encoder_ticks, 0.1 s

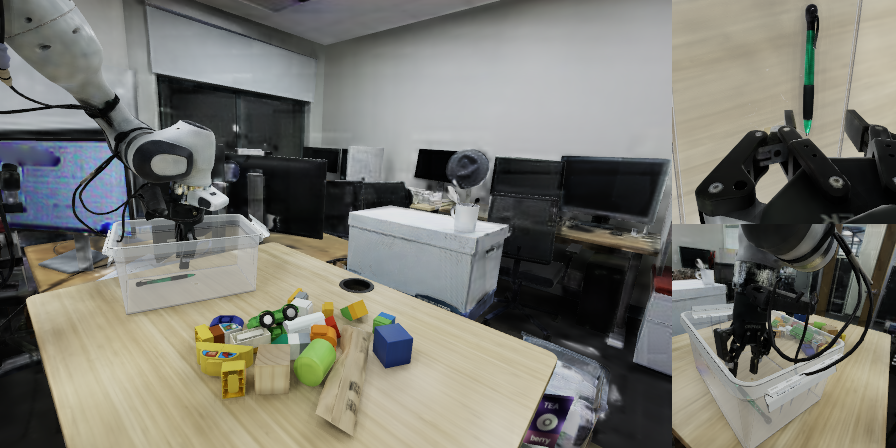R joints 13 17 0 -122 23 140 15, 553 168 59, -4 24 -97, 33 92 22, 50. Camera 147 -606 371, 79 57 -24, 60 -80 5
2193,2245,2051,661,2304,3635,2223,50

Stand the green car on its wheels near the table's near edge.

2187,2130,2019,658,2230,3520,2271,50
